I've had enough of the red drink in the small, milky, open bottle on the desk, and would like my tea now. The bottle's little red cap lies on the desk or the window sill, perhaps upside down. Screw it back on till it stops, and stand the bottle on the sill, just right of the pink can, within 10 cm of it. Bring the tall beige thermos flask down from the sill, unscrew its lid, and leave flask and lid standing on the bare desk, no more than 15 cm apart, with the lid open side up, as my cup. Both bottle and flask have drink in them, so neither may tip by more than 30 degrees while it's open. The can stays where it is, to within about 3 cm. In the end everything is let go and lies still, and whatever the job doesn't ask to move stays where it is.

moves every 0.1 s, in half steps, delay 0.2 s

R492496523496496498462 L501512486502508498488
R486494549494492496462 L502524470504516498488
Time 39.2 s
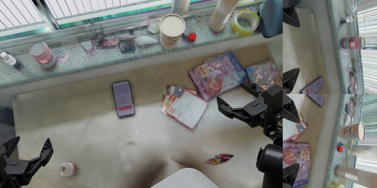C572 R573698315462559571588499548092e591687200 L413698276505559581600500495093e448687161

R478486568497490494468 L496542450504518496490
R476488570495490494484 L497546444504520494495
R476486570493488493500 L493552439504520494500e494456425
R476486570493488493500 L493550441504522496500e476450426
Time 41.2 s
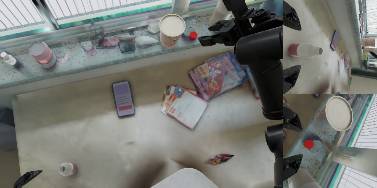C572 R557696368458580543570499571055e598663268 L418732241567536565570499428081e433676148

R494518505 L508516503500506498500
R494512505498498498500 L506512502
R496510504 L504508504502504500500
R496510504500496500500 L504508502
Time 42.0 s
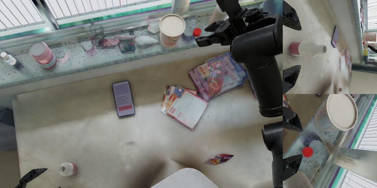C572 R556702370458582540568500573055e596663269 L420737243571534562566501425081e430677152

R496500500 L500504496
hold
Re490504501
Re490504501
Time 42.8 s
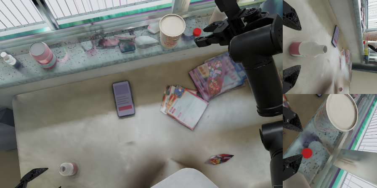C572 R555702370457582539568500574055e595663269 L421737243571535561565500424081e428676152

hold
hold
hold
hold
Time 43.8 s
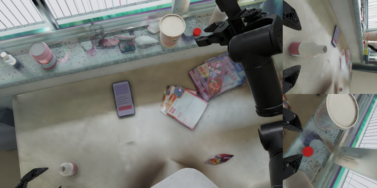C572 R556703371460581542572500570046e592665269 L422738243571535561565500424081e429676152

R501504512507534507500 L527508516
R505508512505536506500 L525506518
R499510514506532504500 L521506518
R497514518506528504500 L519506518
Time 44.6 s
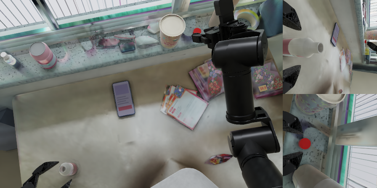C572 R557709378476577559592500538042e575673266 L430741249571535561565500424081e432679153

R493514511500500500479 L511504511502500498460
R498502504502500500479 L505500506502502498460
R500496502502500500484 L502500502500500500463
R500498500500502500492 L500500502500500500481
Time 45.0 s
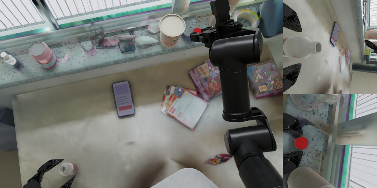C572 R556712380475577559592500538030e573672266 L432742251572534561565500424055e433679154

R500498502500500500492 L500500502500500500490
R500496502500500500492 L500500502500500500490
L500500502500500500490
R500478494 L500490502
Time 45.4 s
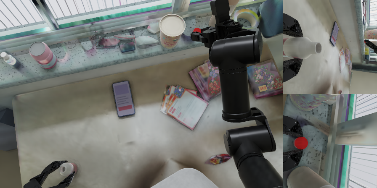C572 R555712380475577559592500538030e573672266 L432742251572534561565500424047e433680154

R499464488 L500482500
R499456490 L498480500
R498476494 L498490500
R498482494 L498490500
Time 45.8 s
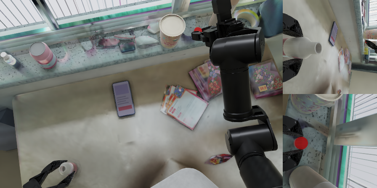C572 R555707378475577559593501538030e574672267 L432739251572534561565500424047e433679153

R499482488 L498488498
R499480488 L498488500
R499486490 L498490500
R499490492 L498492500
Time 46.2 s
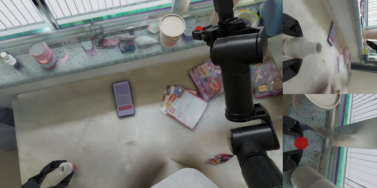C572 R555703376476577559593500538030e575672267 L432737251572534561565500424047e433678152

R501492492 L498492500
R501492492 L498492500
R501492492 L498492500
R500492494 L498494500
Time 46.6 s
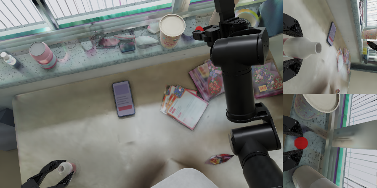C572 R555701374476577559593500538030e576672267 L432736251572534561565500424047e432678151

R500496496 L498496500
hold
hold
hold
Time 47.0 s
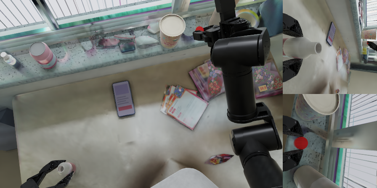C572 R555700374476577559593500538030e578672266 L432736251572534561565500424047e433678151

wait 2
R501500482500490500490 L519500514
R505500464500480500490 L540500527
R508502450500472498490 L557498535
R501504440500466498490 L561498537
R495504437500464498490 L561496539
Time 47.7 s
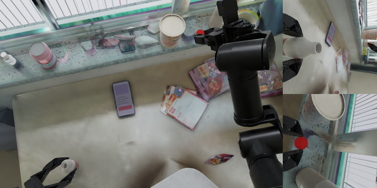C572 R555700367468577556587501550030e585673263 L438736255571535561565500424047e434678151

R493506439500464500490 L561496539
R485506441500464500490e541508463 L561496541
R483506442500466498490e533508467 L563496541
R472506446500464498490 L563496541e505508510
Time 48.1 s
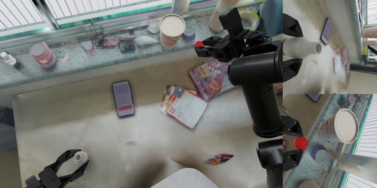C572 R551700353453577544568500573030e598674256 L451736264571535561565500424047e438681152

R468506447500464500490 L561496541e499506512
R462508447500466500490 L561498537
R460508449500466500490 L563496537
R456506450500466500490 L563494539
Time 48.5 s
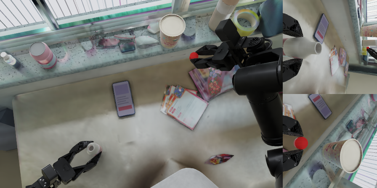C572 R545701344444577532550500587030e603674252 L460736271571535561565500424047e440682155

R458506452500466500490 L561494541e500510520
R456506452500466500490 L561494541e494510524
R458506452498468500490 L563496537
R456508450498466500490 L563496539
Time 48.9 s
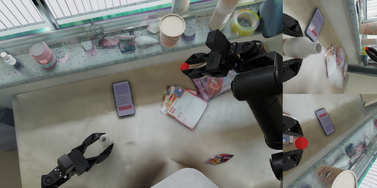C572 R535702332437576516524500597030e605673250 L473736279571535561565500424047e442685159

R456506454500466500490 L563494541
R458506454500466500490 L561494541e497512532
R456504454500466500490 L563494541e491510533
R456506454500468500490 L561498537
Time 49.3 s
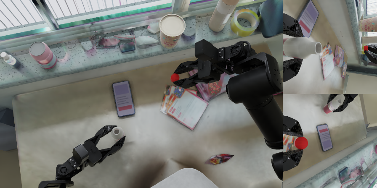C572 R527703323435576501502500600030e605673251 L483736287571534562566500425047e443687164

R456508454500466500490e506482521 L563498537
R456512454500466500490e504480524 L563498541
R463516459502468498490 L561500541e501510542
R476510474500480500490 L538500525e484504529
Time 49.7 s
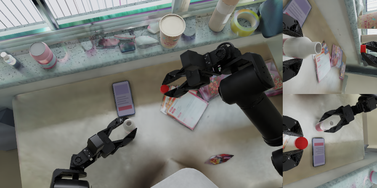C572 R518705314437576486478500598030e605671254 L495736294571535561565500424047e444689170

R478512478498484500490 L533502517
R474516478500480500490e497488518 L534506521
R472518474500480500490e496486520 L540502525
R489512489500488500490 L525500516e486500523
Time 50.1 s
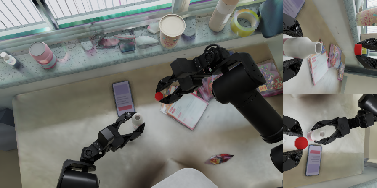C572 R512708307440576476463500593030e604670257 L502737299571534561565500424047e443690176

R491510493500492500490 L519502514e478498522
R491512493500492500490 L517506511
R487510489500492500490 L521502510
R489510493500494500490e503488512 L517500511
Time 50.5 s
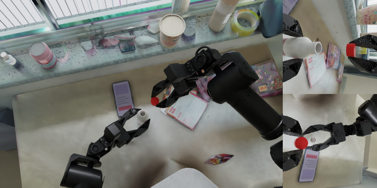C572 R511711305443577471456500590030e604668259 L506738302571534561565500424047e443691180

R490506495500494502490e505486512 L515500509e487498517
R498506498500494500490 L513500509e483498517
R496506498 L512502505
R492506495500496500490 L511502507
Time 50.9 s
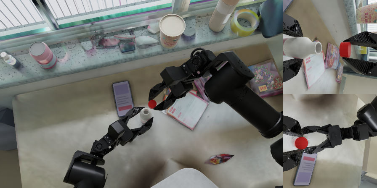C572 R509712303444577469452500587030e603667260 L509738303571534561565500424047e442691183

R490506495 L511500507
R494502498e501492508 L509498507
Re503490506 L506498504e489498507
R502498504 L502498502e487498507
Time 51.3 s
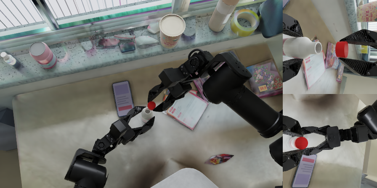C572 R508713302444576467450501587030e603667261 L510738304571534561565500424047e441691184

hold
hold
L504498502
L504498502
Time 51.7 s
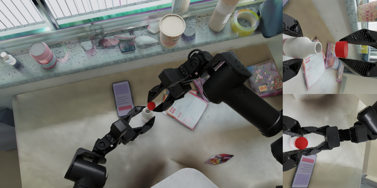C572 R508713302444577468450500587030e603666261 L510738304571534561565500424047e441691185

hold
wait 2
R494516496
R489530491
R487536485
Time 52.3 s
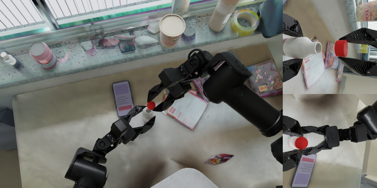C572 R508714303444577468450500587030e603667261 L510738304572534561565500424047e441691185

R493522489
R497516494
R496518496
R497520494
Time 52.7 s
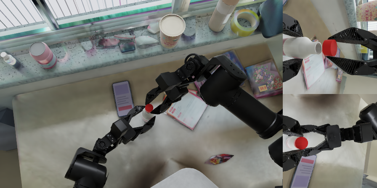C572 R506718301444577468450500587030e602668260 L510738305572534561565500424047e441691185

R497516494
R498510496
R498510496
R500512498
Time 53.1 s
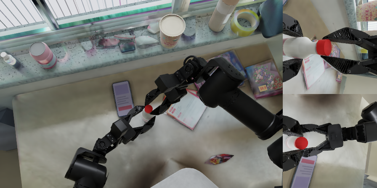C572 R506721301444577468450500587030e602669260 L510738305572534561565500424047e441691185

R498514496
R498514498
R500510498
R500504498
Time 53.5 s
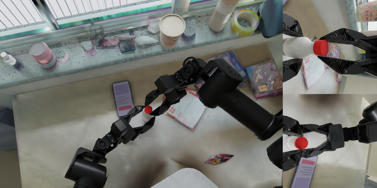C572 R506723301444577468450500587030e601669260 L510738305571534561565500424047e441691185

hold
hold
R500502498500498500517
R500502498500498500517
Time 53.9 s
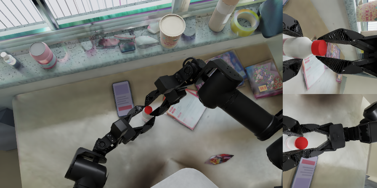C572 R506724301444576468450500587031e601669259 L510738305571534561565500424047e441691185

R500502498500500500514
R498500500500500500505
hold
hold
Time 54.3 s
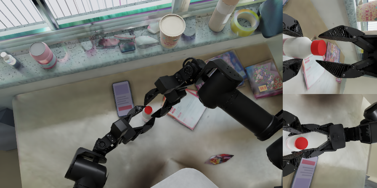C572 R506724300444577468450500587045e601669260 L510738305572534561565500424047e441691185

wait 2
R500500500505500492500
R500502500509500487500
R498498498514498479500
R500500498516498471500
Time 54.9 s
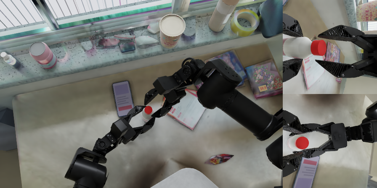C572 R506724301448580470450500587045e600669261 L510738305572534561565500424047e441691185

R494494498519496469500
R492494495519496469500
R494496498521498470500
R494498496521498470500
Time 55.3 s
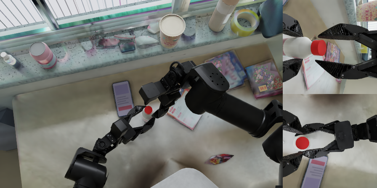C572 R507725301471594483451501587045e595666267 L510738305572534561565500424047e441691185

R494498496519496469500
R494498496519496469500e449456554
R496500498516498473500e454450552
R500498502514496477500
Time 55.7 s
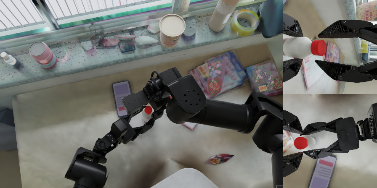C572 R507725301490599494451500587045e588662273 L510738305572534561565500424047e441691185

R500498502509468487500
R500500502504438496500
R506500504500432500500e537456517
R505498506500434500500e531450519
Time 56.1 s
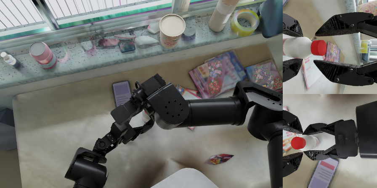C572 R506725300500600500431500572045e584654279 L510738305572534561565500424047e441691185

R507496511502432500500
R507500509502432500500
R507500509502434498500
R505498506500434498500
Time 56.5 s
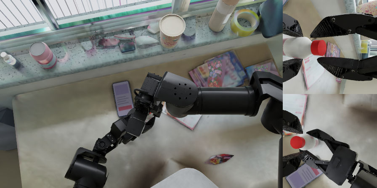C572 R506725300499600500404499528045e588647282 L510738305572534561565500424047e441691185

R503498508500432500500
R499498508500432500500
R501500508502432500500
R499498508502432500500
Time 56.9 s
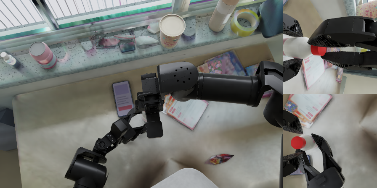C572 R507725300500600499403500477045e586641285 L510738305572534561565500424047e441691185

R502498506500432498500
R498498506500432500500
R498498506502432500500e451494506
R500498506502432500500e452500504
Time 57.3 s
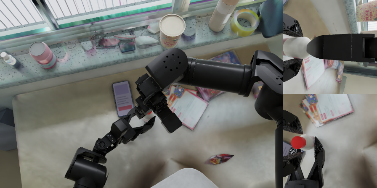C572 R507725300500600499428500431045e577637288 L510738305572534561565500424047e441691185

R492498501498434502500
R492496499498434500500
R488496497498432502500
R488494495500428502500
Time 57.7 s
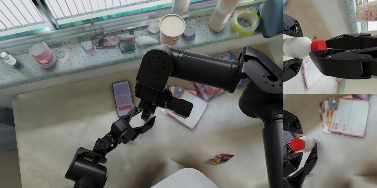C572 R508725302501600500470501405045e570635289 L510738305572534561565500424047e441691185

R498492500502418500500e509398517
R504492498500408500500e511376515
R518492499502400496500e511374509
R532496497503400492500e512392503
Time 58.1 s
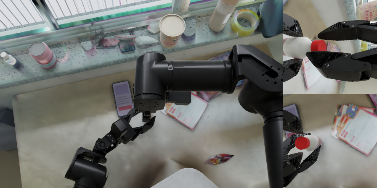C572 R502725301496600500519501402045e569623290 L510738305572534561565500424047e441691185

R536500497503414490500
R524500502502428494500
R516500503500430496500
R512500503500430496500
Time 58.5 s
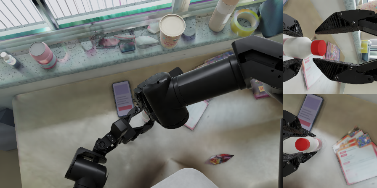C572 R505724301498600500568501427045e570609291 L510738305572534561565500424047e441691185

R512502505500462496500
R510502505500492498500
hold
hold
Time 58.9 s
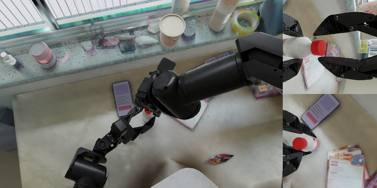C572 R506725301500600500587500451045e571604290 L510738305572534561565500424047e441691185

hold
R500500498500500500476
R500500498500500500476
R500500498500500500482
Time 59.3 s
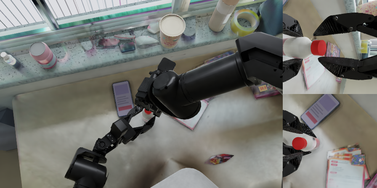C572 R506725301500600500587500451040e571604290 L510738305572534561565500424047e441691185

R500498500500500500492
R500498500500500500492
R500500500500500500492
R500504500
R500508500
R500510500
R500512500
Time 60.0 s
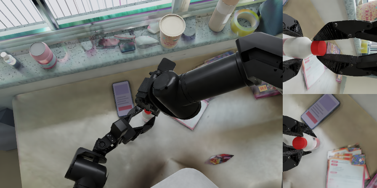C572 R506725301500600500587500451030e571604290 L510738305571534561565500424047e441691185

R500512500
R502510500500524500490 L500494502
R502508502502546500490 L502492502
R502506500500554500490 L502490502
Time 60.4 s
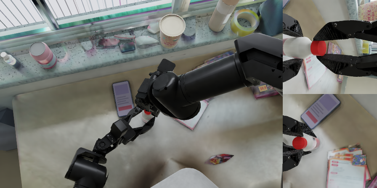C572 R506726301500600499583500445030e570606290 L510740304571535561565499424047e441691185

R502506500500554500490 L502490502
R500506500500554500490 L502490502
R500506500500556500490 L502492502
R500508500500556500490e498562502 L502494502
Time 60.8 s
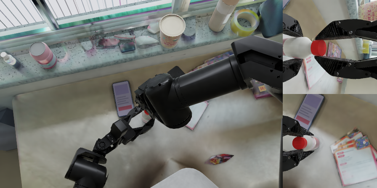C572 R506726301500600500556500417030e570612291 L510739304571535561565500424047e441691185

R498508500498554500490
R498508500498556500490
R498506500500556502490
R496506500500556502490
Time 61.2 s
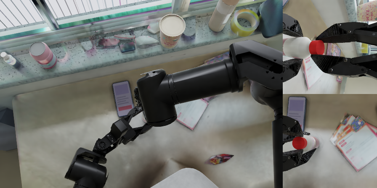C572 R507726301501600500519500402030e569623291 L510738304572534561565500424047e441691185

R496508500498556502490e493548491
R496510500496558502490e494518496 L498504500
R500506502498558500490
R500508500498560500490
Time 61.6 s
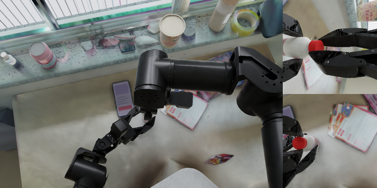C572 R506726301500600501475500403030e569634289 L510738305571534561565500424047e441691185

R502510498498558500490
R504508498500556498490e530492500
R504506498500554498490e532496499 L504500498
R504506498500554500490 L504498498
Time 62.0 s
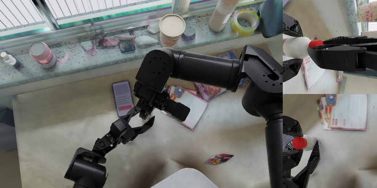C572 R506727301500600500441500419029e573635289 L509739305571534561565500424047e441691185

R504506498500554500490 L504500498
R502508498498554500490 L504500498
R502508498500554500490
R502506498500532500490
